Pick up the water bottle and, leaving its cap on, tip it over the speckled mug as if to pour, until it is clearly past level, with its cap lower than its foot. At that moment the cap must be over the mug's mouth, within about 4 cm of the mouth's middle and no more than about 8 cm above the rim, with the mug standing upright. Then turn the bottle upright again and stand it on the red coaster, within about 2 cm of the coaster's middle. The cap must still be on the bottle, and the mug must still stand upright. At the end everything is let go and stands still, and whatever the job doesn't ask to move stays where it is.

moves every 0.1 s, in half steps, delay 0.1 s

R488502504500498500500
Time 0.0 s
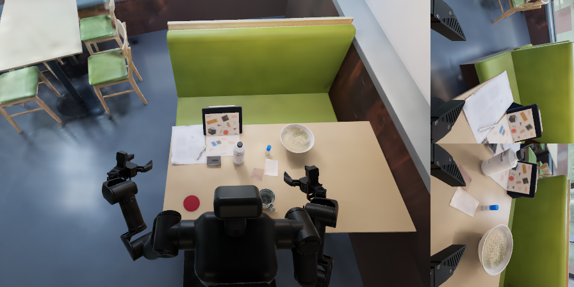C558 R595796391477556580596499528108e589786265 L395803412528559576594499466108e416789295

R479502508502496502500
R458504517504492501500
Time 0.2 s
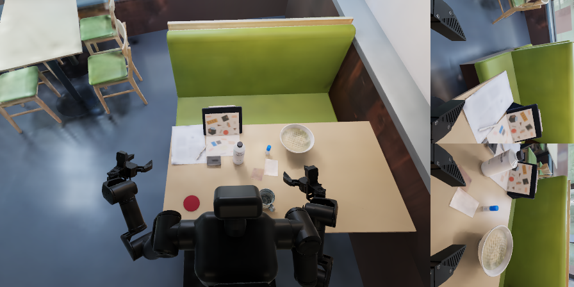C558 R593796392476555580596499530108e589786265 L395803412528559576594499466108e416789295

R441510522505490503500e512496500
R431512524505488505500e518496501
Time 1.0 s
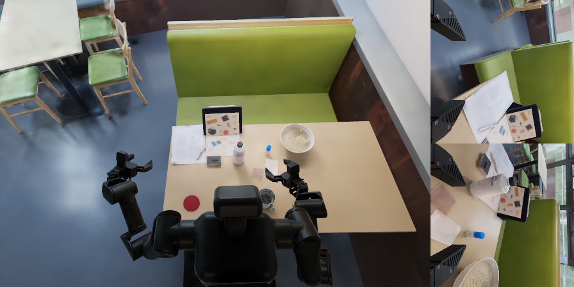C558 R568799401461548579590501544108e593786268 L395803412528559576594499466108e416789295

R429510524507484503500
R431510526507484505500
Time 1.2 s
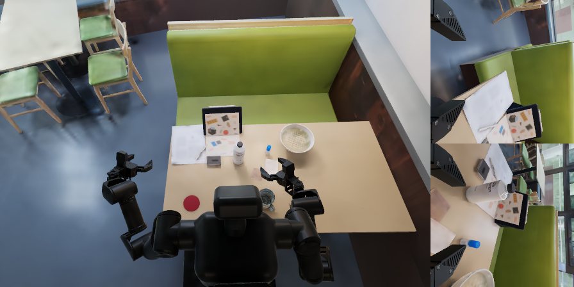C558 R561800404456545578587501549108e595787270 L395803412528559576594499466108e416789295

R433510525507484505500
R460506515504490501500e522498521
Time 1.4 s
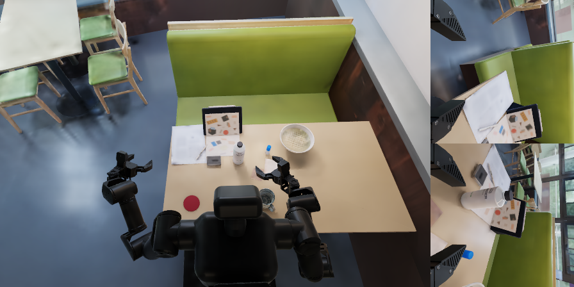C558 R554801406451542576584501554108e595787273 L395803412528559576594499466108e416789295

R465506512504492501500e524496520
R462506515505490503500
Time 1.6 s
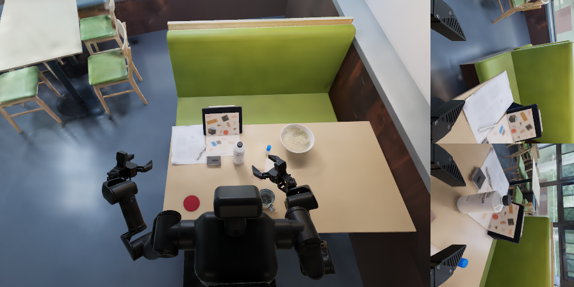C558 R550801408448541575583501556108e597787275 L395803412528559576594499466108e416789295

R464508512503490504500
R471504511502490502500
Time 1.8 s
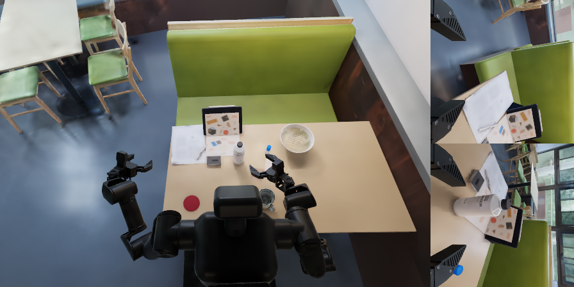C558 R546802409445539574581501559108e598787277 L395803412528559576594499466108e416789295

R475502510504492501500
R479502510504494501500
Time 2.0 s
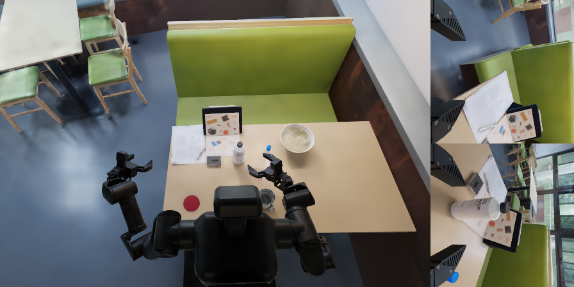C558 R543802410443538573579501562108e598788278 L395803412528559576594499466108e416789295

R485504505
R489502506502496502500e512498510
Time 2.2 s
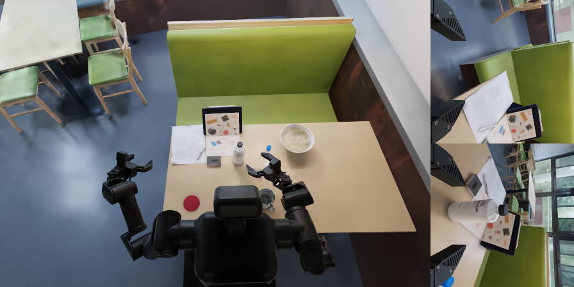C558 R541802411441537572578501563108e598788279 L395803412528559576594499466108e416789295

R489500506e514496512
R488504504500496500500
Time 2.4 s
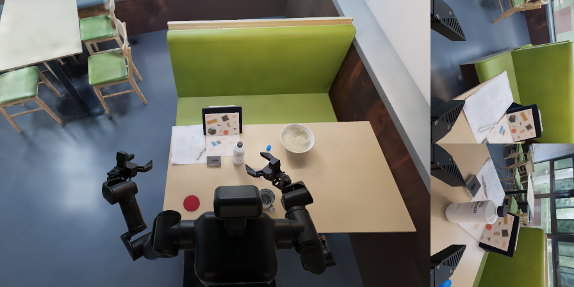C558 R540803411440536572577500564108e599788280 L395803412528559576594499466108e416789295

R488500502
R490500504502496502500
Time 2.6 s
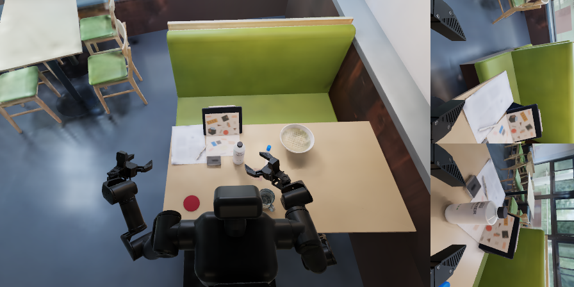C558 R539803412439536571576501565108e600788281 L395803412528559576594499466108e416789295

R488502504502494502500
R494504503
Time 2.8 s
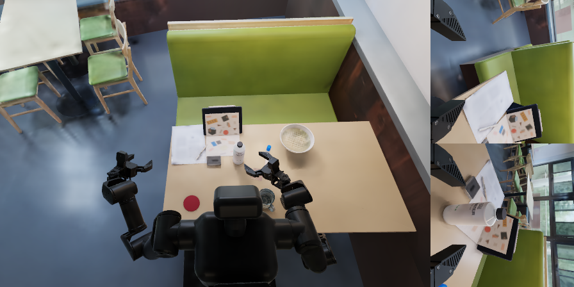C558 R538803412438535570575501566108e600788282 L395803412528559576594499466108e416789295

hold
hold
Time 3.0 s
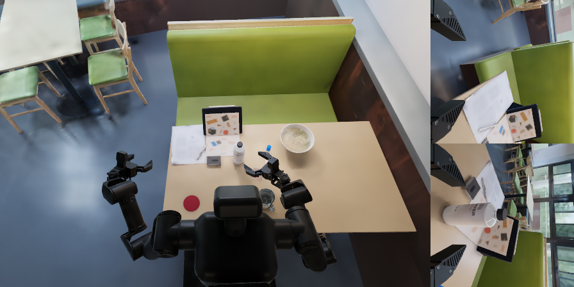C558 R538803412437535570574500567108e600788282 L395803412528559576594499466108e416789295

hold
R488504512
R477510522
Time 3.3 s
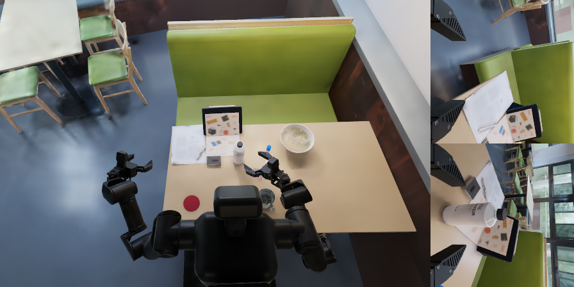C558 R537803412437535570574500567108e600788283 L395803412528559576594499466108e416789295

R467516534
R460518541
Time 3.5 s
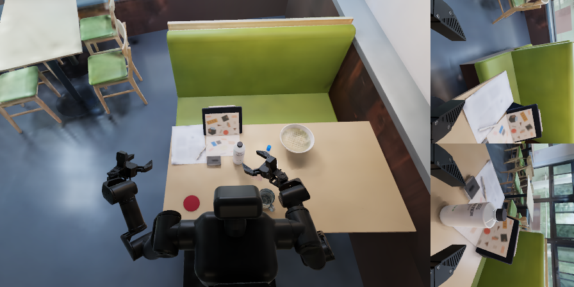C558 R535805415437535569574500567108e598789286 L395803412528559576594499466108e416789295

R457518546
R455518546
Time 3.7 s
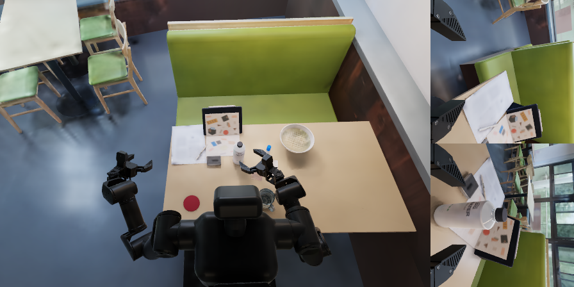C558 R531807419437535569574500567108e596790290 L395803412528559576594499466108e416789295

R457518546
R459518543
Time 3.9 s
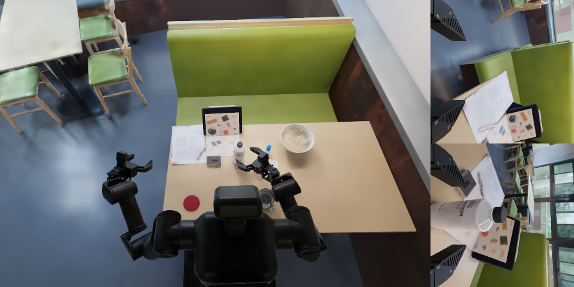C558 R526810425437535569574501567108e592791296 L395803412528559576594499466108e416789295

R467514536502500500477e495500541
R474510527502500500477e502496534
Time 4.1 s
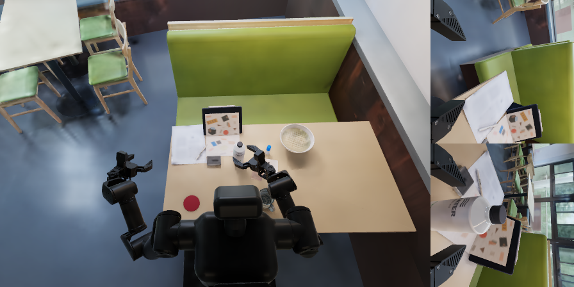C558 R523811428437534570574500567106e591792299 L395803412528559576594499466108e416789295

R488508514500498500460
R495502505500500500460
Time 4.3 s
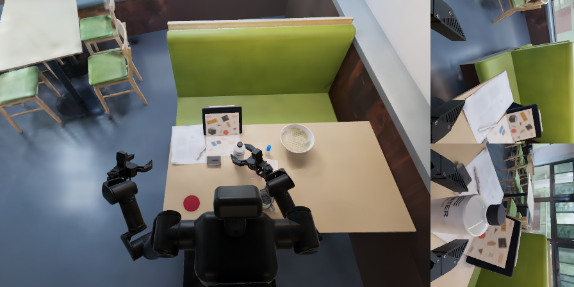C558 R521812430437534569574500567081e591791302 L395803412528559576594499466108e416789295

R498500502500500500460
R498498500500500500460
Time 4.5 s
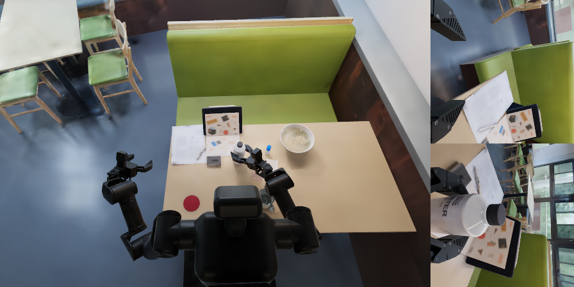C558 R521812431437534570574500567066e591791303 L395803412528559576594499466108e416789295

R500500500500500500460
R500500500500500500460
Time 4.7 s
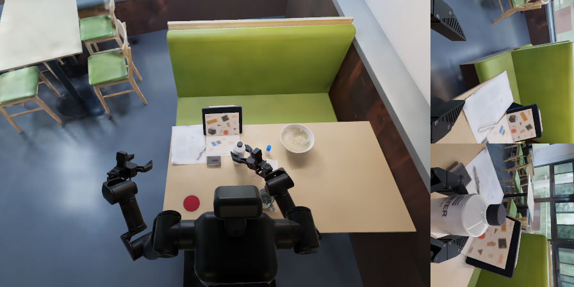C558 R521812431437534570574500567066e591791303 L395803412528559576594499466108e416789295

R500500500500500500460
R500484500
R500470500
